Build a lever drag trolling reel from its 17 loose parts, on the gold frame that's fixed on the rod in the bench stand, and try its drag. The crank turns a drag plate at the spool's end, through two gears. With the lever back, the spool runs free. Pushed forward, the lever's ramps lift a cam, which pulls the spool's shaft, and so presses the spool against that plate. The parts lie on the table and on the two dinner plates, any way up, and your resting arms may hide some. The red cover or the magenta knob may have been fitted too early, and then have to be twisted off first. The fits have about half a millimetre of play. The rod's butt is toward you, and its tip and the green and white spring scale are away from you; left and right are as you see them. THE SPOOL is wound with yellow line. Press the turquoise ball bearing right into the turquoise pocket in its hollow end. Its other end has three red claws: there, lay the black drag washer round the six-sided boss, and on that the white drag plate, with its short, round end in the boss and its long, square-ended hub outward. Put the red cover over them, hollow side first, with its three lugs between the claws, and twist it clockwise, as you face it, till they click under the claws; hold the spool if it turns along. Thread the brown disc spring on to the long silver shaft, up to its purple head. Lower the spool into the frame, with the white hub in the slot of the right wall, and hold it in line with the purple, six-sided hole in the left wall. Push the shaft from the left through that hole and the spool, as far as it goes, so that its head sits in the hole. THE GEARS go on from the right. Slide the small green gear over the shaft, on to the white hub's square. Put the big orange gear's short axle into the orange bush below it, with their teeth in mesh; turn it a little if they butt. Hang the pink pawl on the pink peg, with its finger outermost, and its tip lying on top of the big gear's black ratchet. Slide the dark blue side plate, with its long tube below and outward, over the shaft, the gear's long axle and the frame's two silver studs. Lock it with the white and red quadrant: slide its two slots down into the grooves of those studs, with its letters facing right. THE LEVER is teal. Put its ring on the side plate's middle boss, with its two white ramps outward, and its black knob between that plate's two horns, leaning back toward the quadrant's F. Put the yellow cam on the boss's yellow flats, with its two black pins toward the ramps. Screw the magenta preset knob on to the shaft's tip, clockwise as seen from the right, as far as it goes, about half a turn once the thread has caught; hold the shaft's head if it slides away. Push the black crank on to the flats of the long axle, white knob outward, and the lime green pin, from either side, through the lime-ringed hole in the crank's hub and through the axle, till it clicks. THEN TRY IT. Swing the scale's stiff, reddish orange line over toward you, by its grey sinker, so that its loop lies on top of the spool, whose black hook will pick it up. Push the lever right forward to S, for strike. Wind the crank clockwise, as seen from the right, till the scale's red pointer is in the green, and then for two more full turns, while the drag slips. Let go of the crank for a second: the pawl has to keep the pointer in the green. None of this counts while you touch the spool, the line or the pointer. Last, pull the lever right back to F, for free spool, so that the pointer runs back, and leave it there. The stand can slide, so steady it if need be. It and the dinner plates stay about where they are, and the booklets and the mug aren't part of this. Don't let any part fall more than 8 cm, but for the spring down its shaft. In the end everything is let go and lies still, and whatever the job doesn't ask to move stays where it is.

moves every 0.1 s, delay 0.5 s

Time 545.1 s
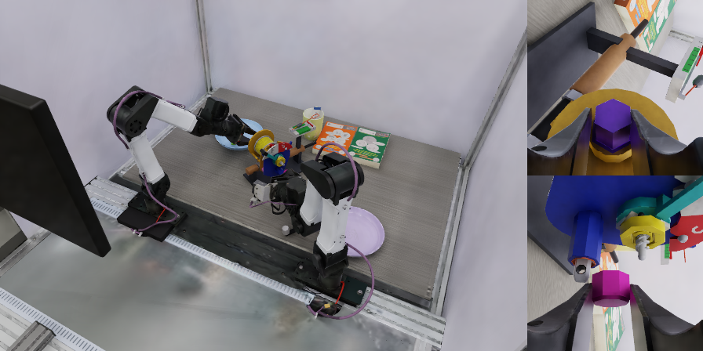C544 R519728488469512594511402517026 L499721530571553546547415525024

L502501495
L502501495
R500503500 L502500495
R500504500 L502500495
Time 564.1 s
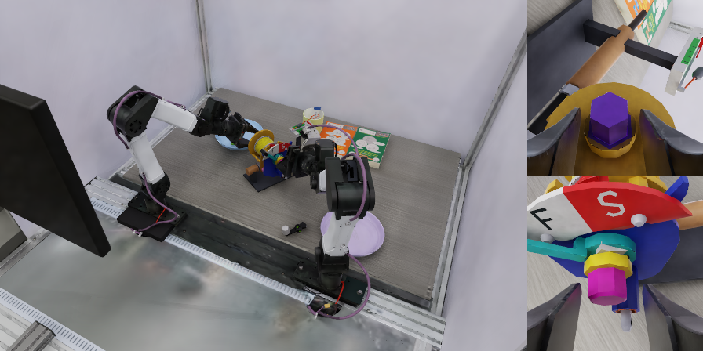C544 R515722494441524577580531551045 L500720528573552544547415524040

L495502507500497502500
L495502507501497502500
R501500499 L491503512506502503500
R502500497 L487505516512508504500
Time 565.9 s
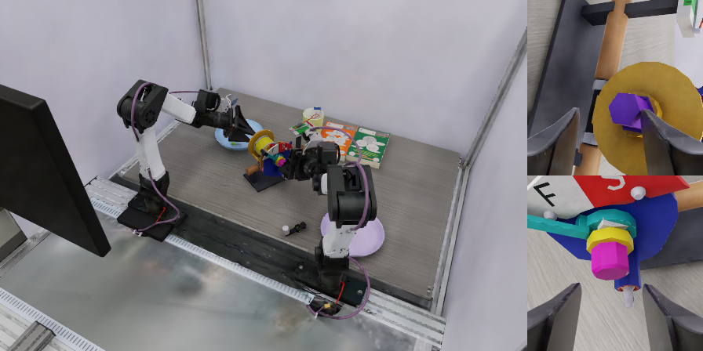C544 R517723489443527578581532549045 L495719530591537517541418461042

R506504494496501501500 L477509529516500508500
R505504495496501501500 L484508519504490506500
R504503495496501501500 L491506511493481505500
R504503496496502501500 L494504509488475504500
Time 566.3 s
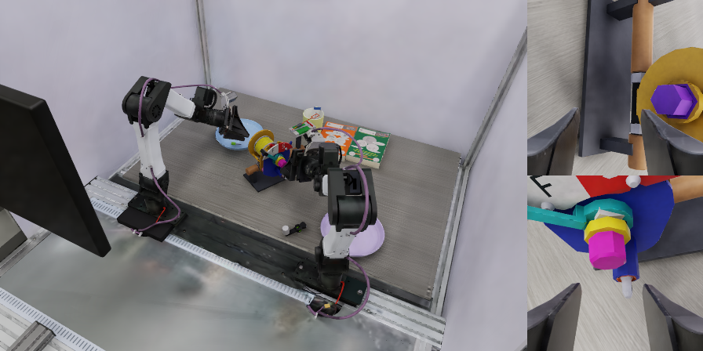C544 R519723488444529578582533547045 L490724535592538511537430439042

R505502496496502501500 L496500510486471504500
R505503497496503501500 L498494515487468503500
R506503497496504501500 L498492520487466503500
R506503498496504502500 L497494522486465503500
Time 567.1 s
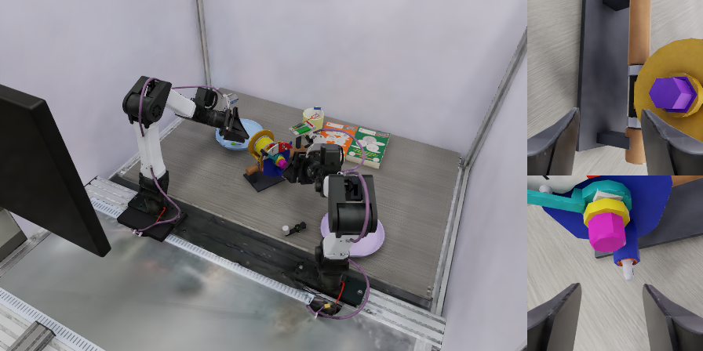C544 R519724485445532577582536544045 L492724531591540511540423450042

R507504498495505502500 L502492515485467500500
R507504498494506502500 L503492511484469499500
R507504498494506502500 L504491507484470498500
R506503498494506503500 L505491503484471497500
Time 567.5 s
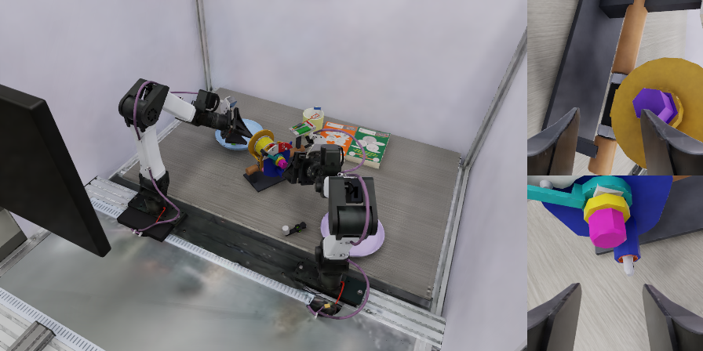C544 R520724484446533577583536543045 L494723531587545521549417475041

R507505495491509503500 L493493516492479499500
R507508492487512503500 L476499537501484502500
R507508491486512503500 L465506554506485505500
R506510489482514504500 L466507553513491506500
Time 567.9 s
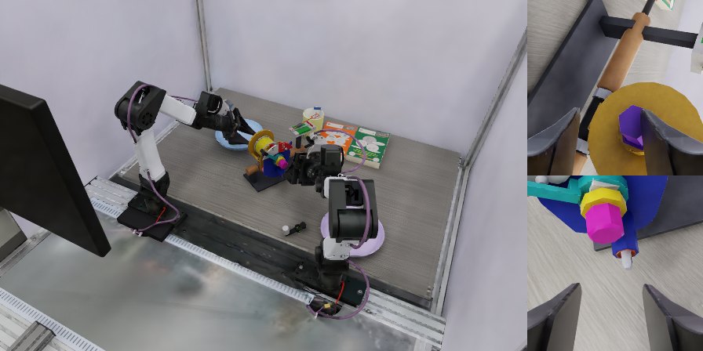C544 R521724483448535578584537540045 L497722532580550533552415501041

R506511488480516504500 L473506544520499507500
R506510487478518504500 L477504538525505507484
R506506488478519504500 L477502538529507507484
R507504489479520504500 L477502539531508507488
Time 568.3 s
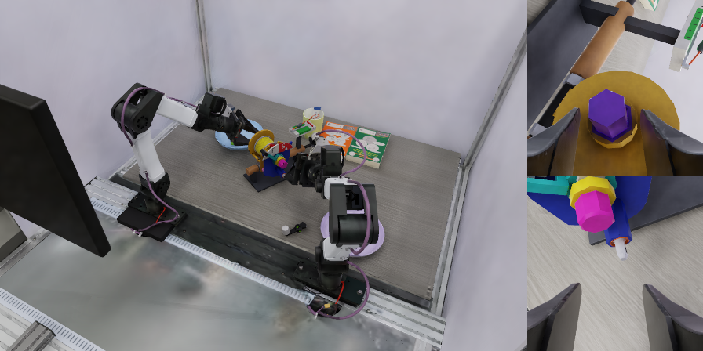C544 R523726481453540579586540531045 L498720531581550531548413512041

R508505488478521503500 L477501539532508507500
R508507487478521503500 L477501539532508507500
R507506487478521503500 L477502538532508507500
R507506487478521503500 L476504537531509508500
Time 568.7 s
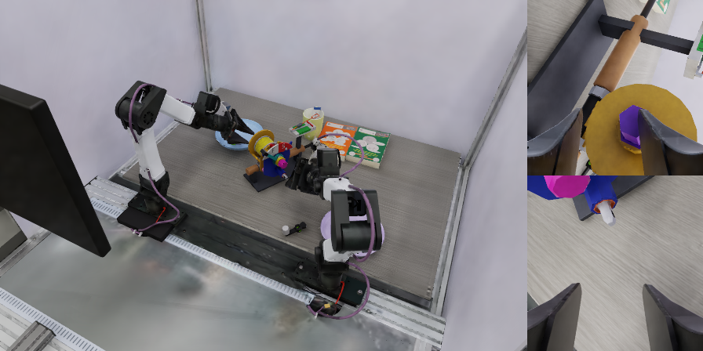C544 R524731476462554575588545512045 L494723534583548527550414499026

R507508486477521503500 L475507536530509508500
R507509486476521503500 L475509534529509509500
R507510485476521503500 L474511532528509509500
R507509485476521502500 L474512531527509510500
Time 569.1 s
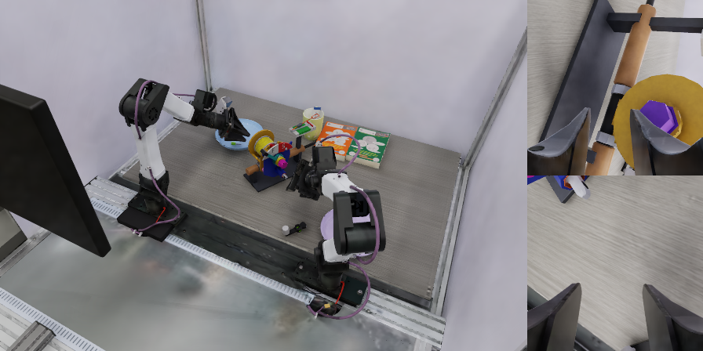C544 R525734471472568568588547489045 L491723535588543522548417472026

R506509485477521502500 L473512531527509510500
R506509485477521502500 L472513531526509510500
R506509484477521502500 L472514529526509510500
R506508484477521502500 L472515528526510511500
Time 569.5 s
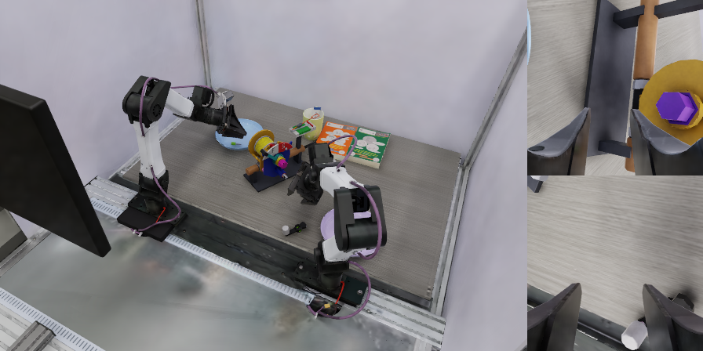C544 R527738466480580556583544466045 L489724537591539514540426446026

R506508484477521501500 L471516526525510511500
R506508484476521501500 L471515525525511511500
R507508484476521501500 L470516524525511511500
R508508485477521500500 L469516523525511511500
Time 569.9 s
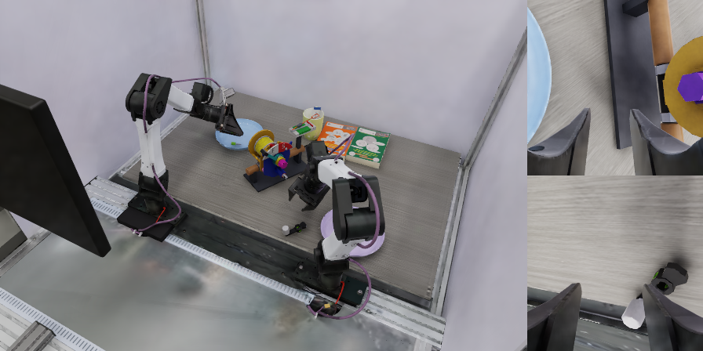C544 R528742460486590541575536445045 L486725539593537507530440426026

R508508486478520500500 L469517522524511512500
R508508486478520500500 L468516521524512512500
R508507486478519500500 L468516520523512512500
R506504489483516501500 L470515516518508511500
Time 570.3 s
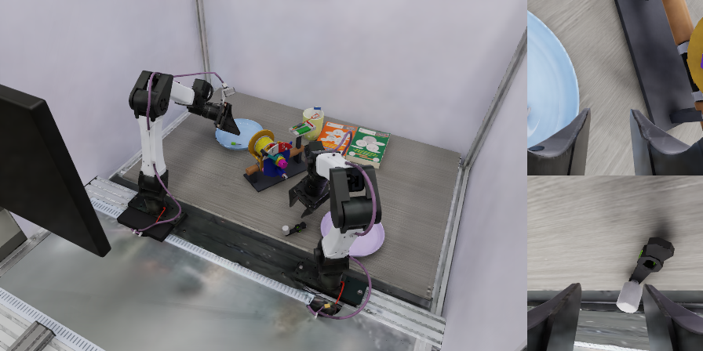C544 R529745455489597523565524428045 L483727542593538499517458411026

R504500492488512501500 L471515515515506511500
R502497495492508501500 L471514516513504511500
R501497497494506501500 L472512520514504511500
R501497498495506500500 L470513521514504512500
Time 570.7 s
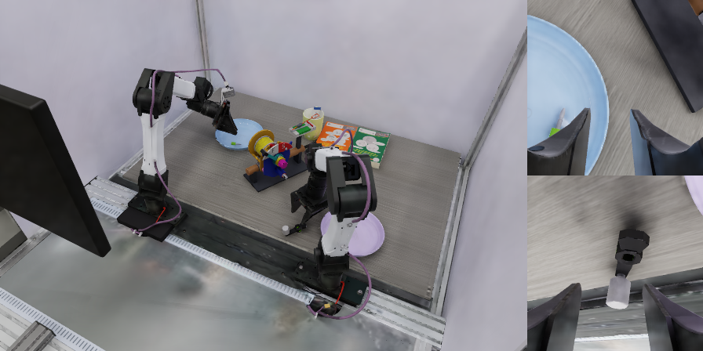C544 R531749450491599506554510416045 L480730545591541493502478402026

R501497499495505500500 L469514519515505512500
R501498499496505500500 L468515518514505513500
R501499499497503500500 L469516515511502513500
R501500498 L470515513507499513500
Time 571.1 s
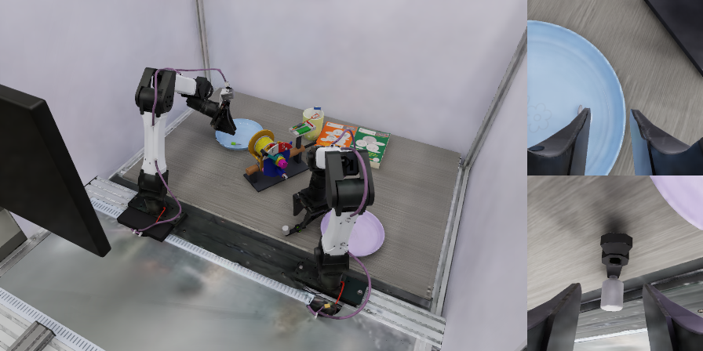C544 R531750449491600501549505413045 L479731546590542488491491401026

L470515511504497513500
L471514511503496513500
L471514512503495513500
L471514513503495513500
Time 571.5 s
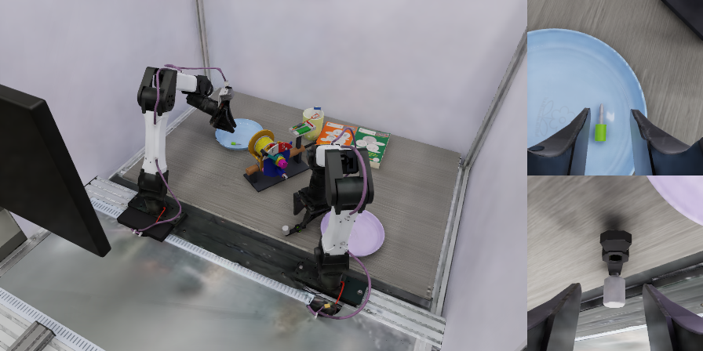C544 R532749449491600498545502411045 L478731549589542486483503402026

L474513512502495512500
L481512508502497511500
L489511503501498509500
L494509500500499507500
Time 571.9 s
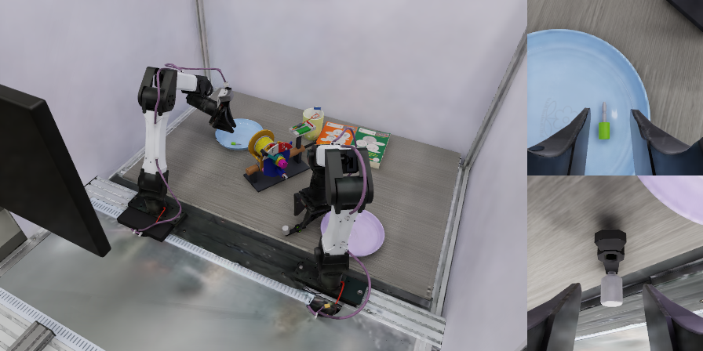C544 R532749448491600496544501410045 L477732548589543485481505402026

L497506500500500504500
L499504499
L501502499
hold
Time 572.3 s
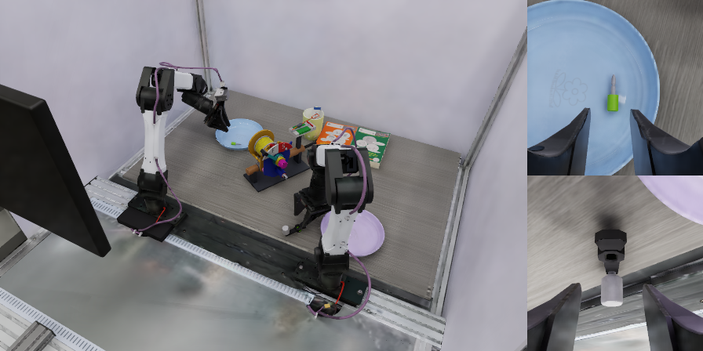C544 R532749448491600496544501410045 L471734551586549489485506401026

L502498500
L501498500
L501498500
L501498501
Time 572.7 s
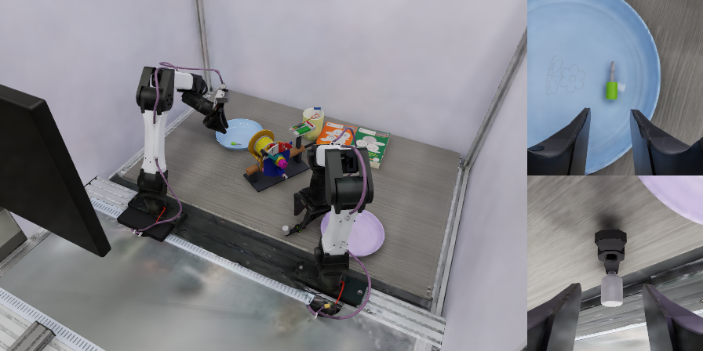C544 R532749448491600496544501410045 L470736551584553490485505401026

L501498500
L501498500
hold
L501499500
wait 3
R499505502501500500493 L505505501
R499510503502500501493 L508511502501500498500
R498515503501500501494 L511516503500501498500
R498519501 L512520501
R498521496 L512523498498501498500
R498520494 L511521497497500498500
R498516495 L508519496497500498500
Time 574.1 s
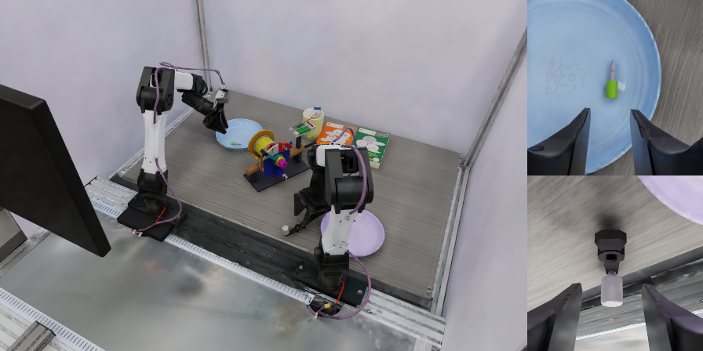C544 R532749448491600497544501410039 L470736552584553490485505401026

R499512496 L505515495496499499500
R499511496499500500500 L505513493496499499500
R499511494 L504513492496499499500
R499513492 L505515491495500499500
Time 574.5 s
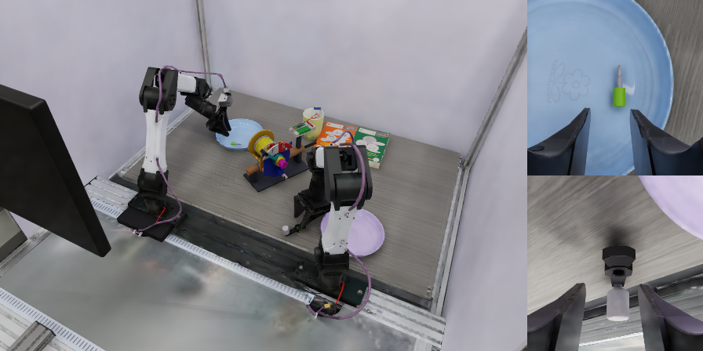C544 R531753449491600497544502410039 L472740553584553489483507402026

R499513491497500500500 L505516491495500499500
R499512491 L505516491495500499500
R499510493 L504512492496500499500
R499508493 L503508492496499499500
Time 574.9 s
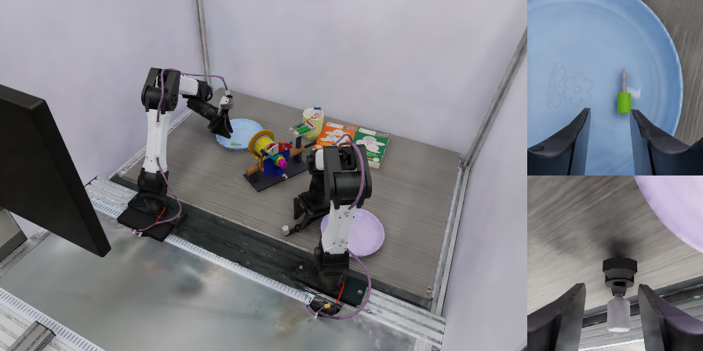C544 R531755450490600498544502410039 L474743554585552489482507402026

R499507493 L502507492496499500500
R499506492 L501507492496499500500
R499506492 L501507492496499500500
R499506492 L501507492496499500500
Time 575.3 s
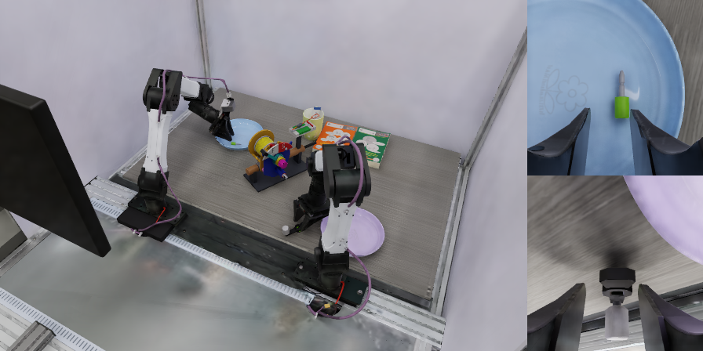C544 R531757449491599496544501410039 L475746553585551487481506402026

R499505493 L501506493496499500500
R499503497 L501503496
hold
hold
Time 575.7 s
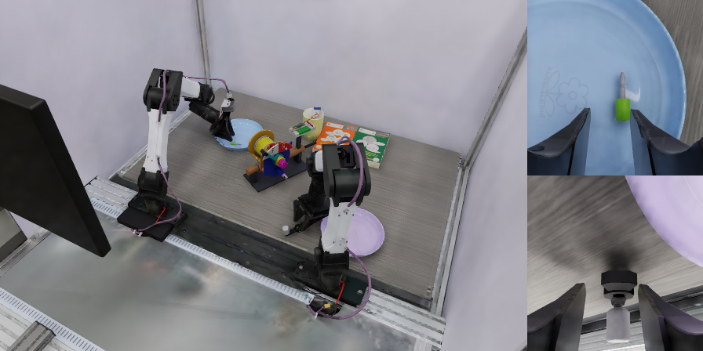C544 R531758449490599497544501410039 L475746553585551487482505402026

hold
hold
hold
R499500499500500500462 L500503500500500500492
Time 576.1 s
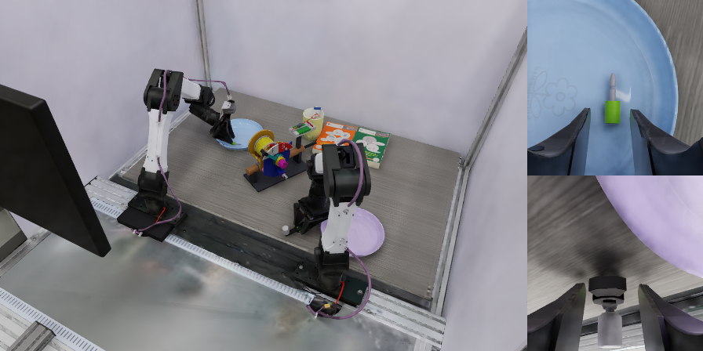C544 R531759448490599495544500410039 L475748551585551486482502402026

R500500499500500500462 L500505500501500500492
R500500499500500500475 L500506500501500500494
R500500500500500500479 L500507500
R500499500500500500479 L500506502
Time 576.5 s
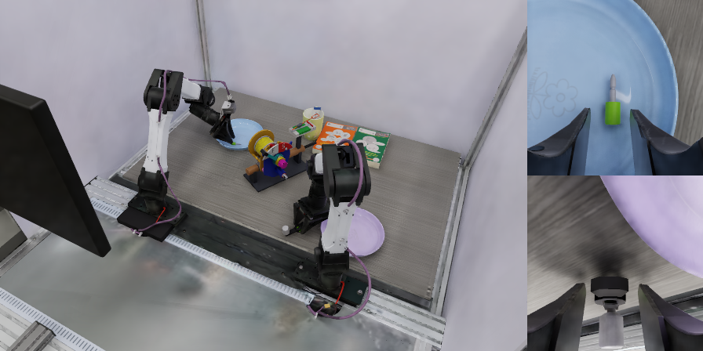C544 R531759448490599496544500410039 L475747551585551486483502402026

R500500500500500500479 L501506502
L501506502
L501506501
L500504501
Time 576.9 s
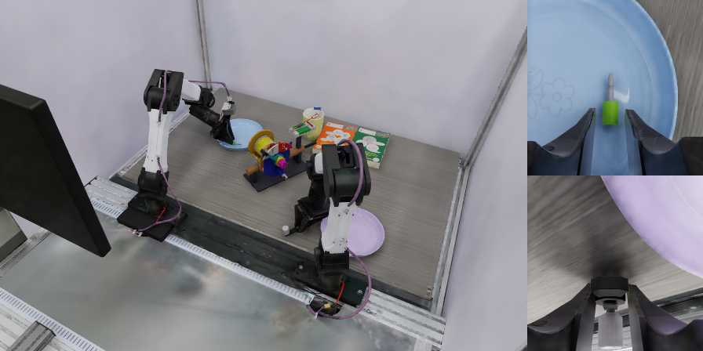C544 R531759448490599495545500411023 L475749551585551486483502402018

L500503501
hold
hold
hold
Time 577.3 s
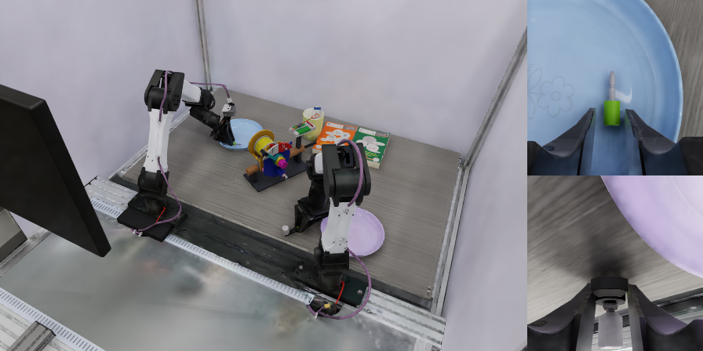C544 R531759448490599495545500411023 L475751551585551486483502402018

R501486501502498500490 L500502500
R501472503504496499490 L500503500
R500467509511491498490 L500503500
R499464517517487498490 L500502500
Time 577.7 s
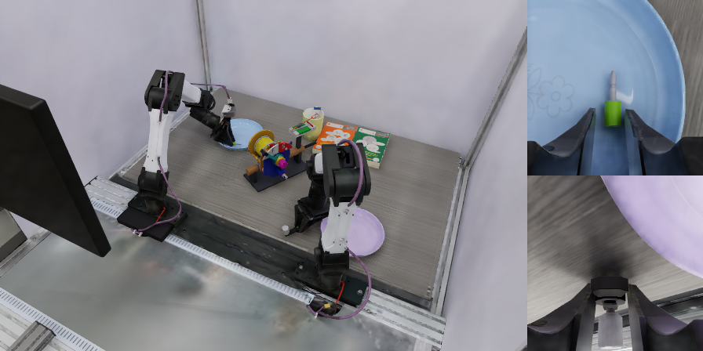C544 R531759448490599495545500411023 L476751551585550486483503402018

R500472520521483497490 L499502499500500501483
R502480520521482495490 L499502499500500502482
R502485520522482494490 L499502499500500502490
R502487522524481494490 L499502499500500502491
R502489522525481494490 L499502499500500502491
R502488524526481494490 L499502499
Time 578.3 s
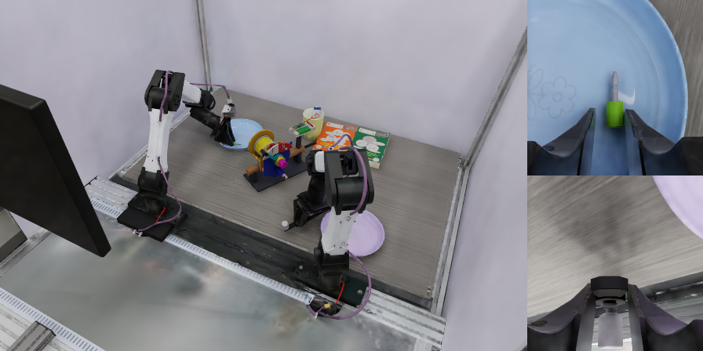C544 R530751450490599506551510415023 L476752551586550487483503402011

R502488526527481494490 L499502499
R501487527527481494490 L499502499
R501485528528482494490 L499502500
R499484529528481494490 L498502500
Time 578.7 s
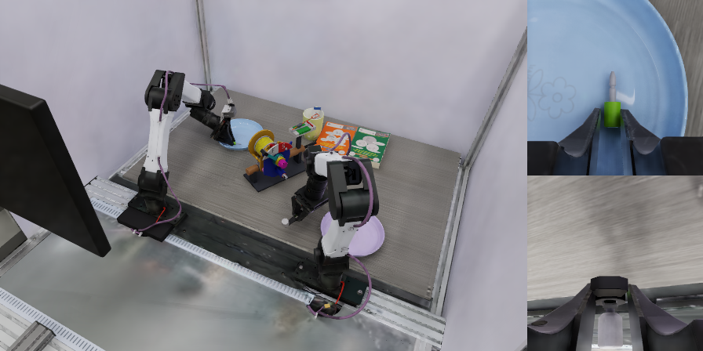C544 R529748453490597522564523427023 L476752551586550486482503402011

R499483529529481495490 L498502500
R498481530529481495490 L498502500
R496480530529480495490 L499502501
R496478531530481496490 L499502501
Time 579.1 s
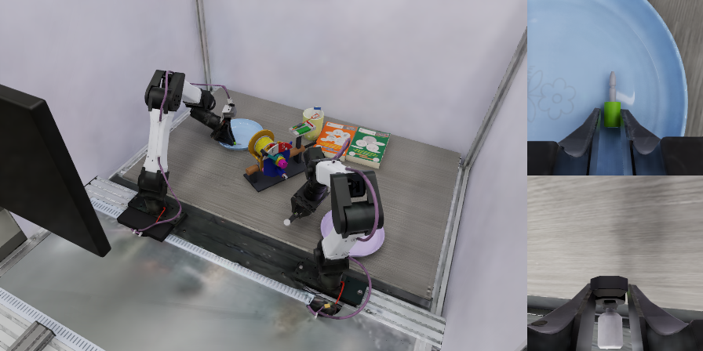C544 R529747457488592538576533444023 L476752551585550486482503402011

R496477531531481496490 L498502501
R496476531531481497490 L498502501
R496473531532481497490 L499501501
R497471532533481496490 L499501501
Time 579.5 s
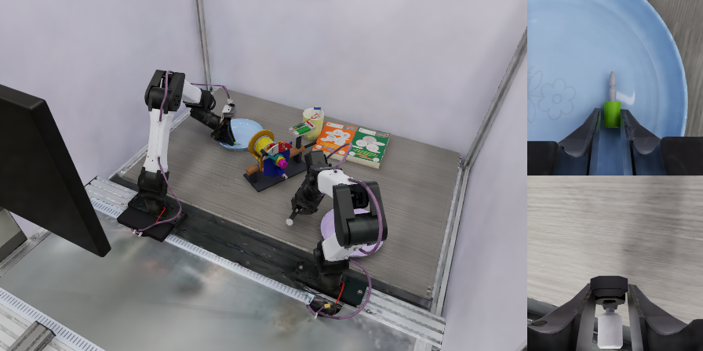C544 R528745462484583553585539464023 L476752551585550486482503402011

R496470531534480496490 L499501501
R496469531534480496490 L499501501
R496468530535480496490 L499502501
R496467530535480496490 L499501501
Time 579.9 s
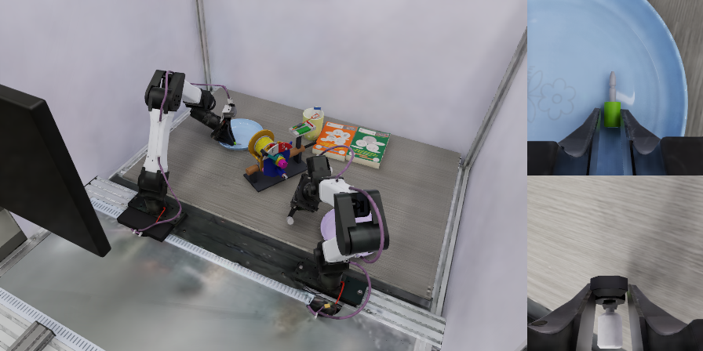C544 R526744466476572565590542487023 L476752551585550486482503402011

R495467528535480495490 L499501501
R495467528535480495490 L498501501
R498470526533483495490 L499501501
R501474525530485495490 L499501501
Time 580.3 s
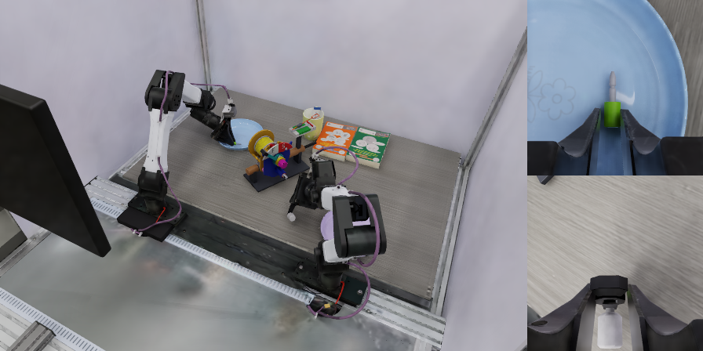C544 R525741470465558574591541510023 L476752551585550486482503402011

R499476526527487495490 L499502501
R496476527525488496490 L499501501
R495475524523490496490 L498502501
R496474523520493497490 L498502501
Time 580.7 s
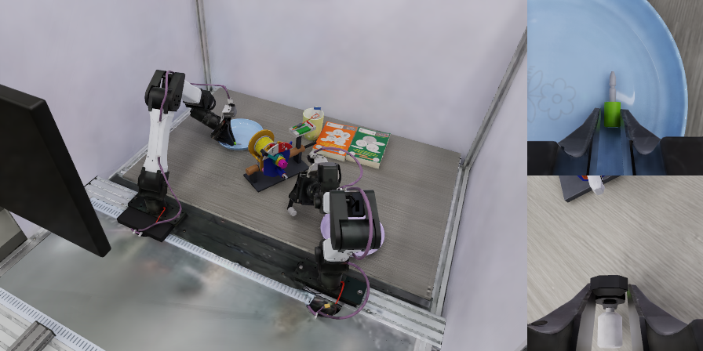C544 R523738475454543578588535532023 L476752551585550486482503402011

R496473522518495497490 L499501501
R496475521515497498490 L499501501
R497476519513497498490 L498502501
R496475520513497498490 L499501501
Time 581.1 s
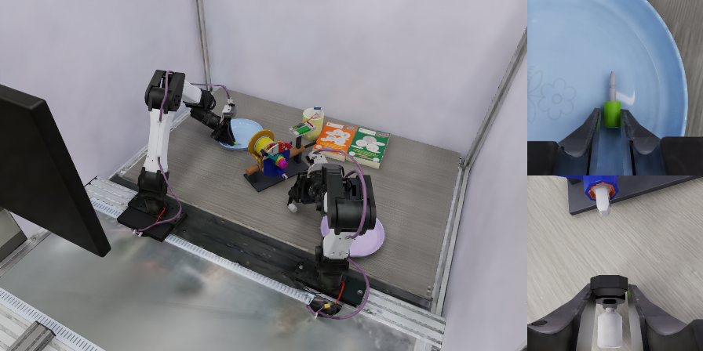C544 R522739478447536577584530544023 L476752551585550486482503402011

R496473523513498498490 L499501501
R496474523513498498490 L498502501
R496474522513499498490 L498502501
R499475520513500498490 L499501501
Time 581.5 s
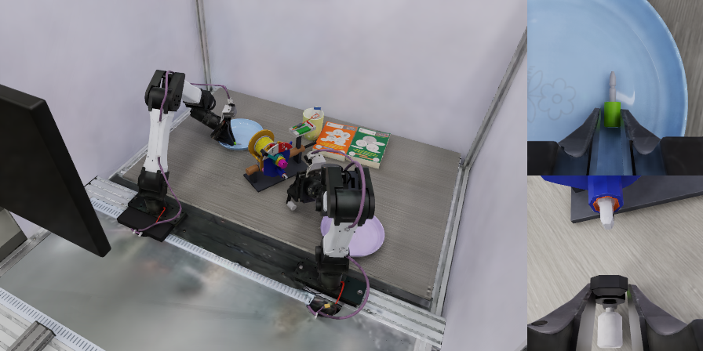C544 R521739480445533577583528548023 L476752551585550486482503402011

R501475519512500498490 L499501501
R502475519512501499490 L499501501
R503475519512501499490 L498502501
R502476519512501499490 L498502501
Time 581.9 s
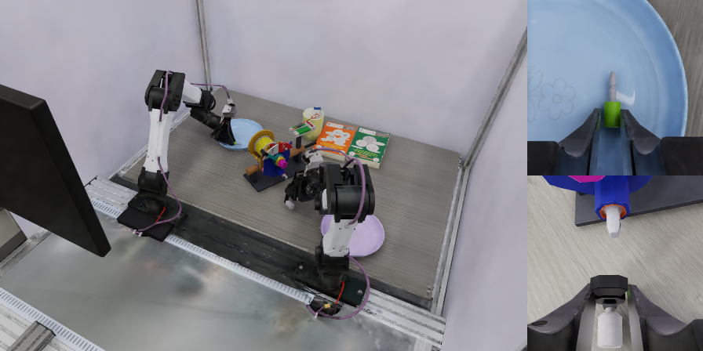C544 R520739481444533576582527549023 L476752551585550486483503402011

R502478517511501499490 L498501501
R502484512508500499490 L498501501
R502492505504500499490 L498502501
R501498501 L499501501
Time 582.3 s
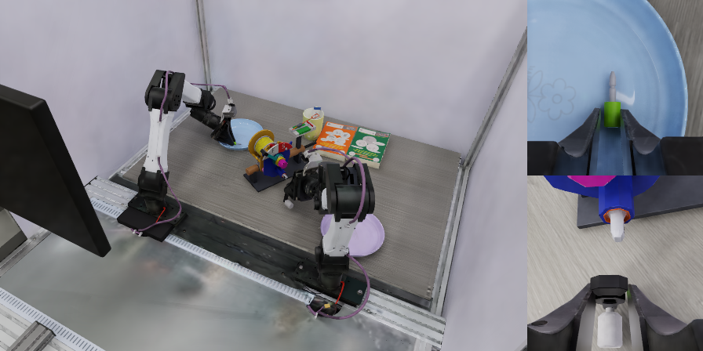C544 R519738482443532576582527550023 L476752551585550486483503402011

R502502499 L498501501
R501502499 L498501501
R501502499 L499501501
R501502499 L499501501
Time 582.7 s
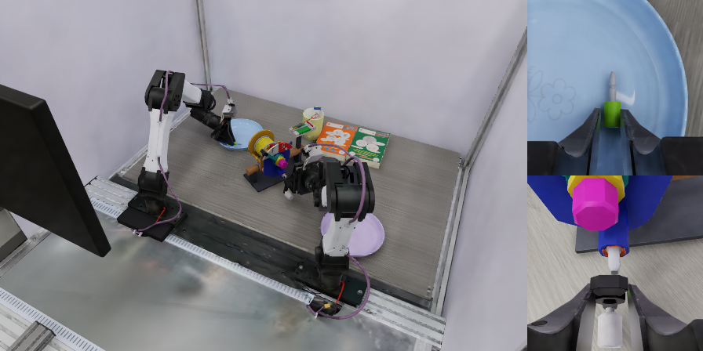C544 R519732486443525579582522552023 L476752551585550486483503402011

R501502499 L498502501
R501502499 L498501501
R500502499 L499501501
R500502499 L498501501
